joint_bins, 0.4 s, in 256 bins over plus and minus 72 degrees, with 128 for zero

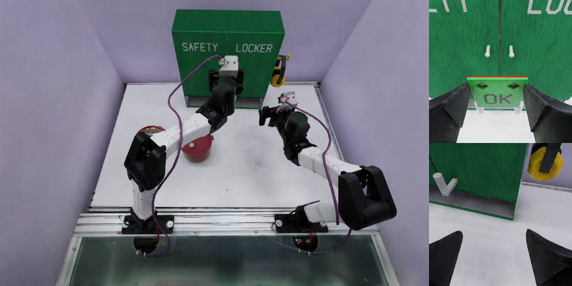R joints 15 79 38 38 3 -1, 424 -197 197, 97 21 -9, 22 -98 1, 81. L joints -44 112 93 20 -42 1, 494 -9 307, 100 -4 1, -4 -100 1, 67. Camera -107 37 850, 49 0 -87, -1 -100 0

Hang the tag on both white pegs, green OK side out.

128 128 128 128 128 128 253 129 132 132 128 129 128 84
